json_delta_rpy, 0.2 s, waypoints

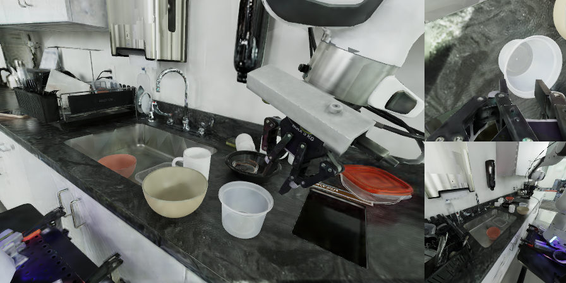R 350 -397 306, 11 28 -95, 35 88 31, 34. Camera 16 -461 490, 80 48 -36, 54 -84 8

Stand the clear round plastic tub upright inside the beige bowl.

{"arm": {"position": {"x": 4.8, "y": -7.9, "z": -7.5}, "rotation": {"roll": -0.3, "pitch": 0.4, "yaw": 0.6}, "grip": 0.40}}
